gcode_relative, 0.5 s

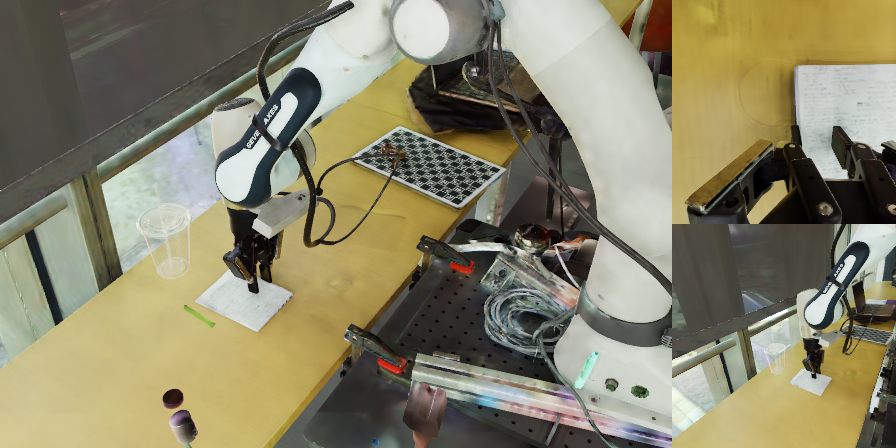R 594 73 17, -17 9 -98, 2 100 9, 34. Camera -76 817 936, 44 -65 -62, -83 -56 0

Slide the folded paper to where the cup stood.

G91 G1 X0.6 Y2.3 Z0.6 A0.0 B0.0 C0.0 S33.8
